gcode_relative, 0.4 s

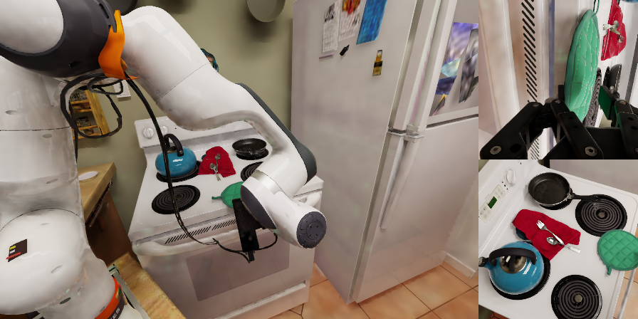R 473 -93 29, 48 75 -45, 25 37 89, 44. Camera 39 -435 462, 67 60 -43, 64 -77 -9

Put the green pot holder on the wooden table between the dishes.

G91 G1 X5.8 Y8.9 Z-2.7 A-0.2 B-0.1 C0.1 S43.5
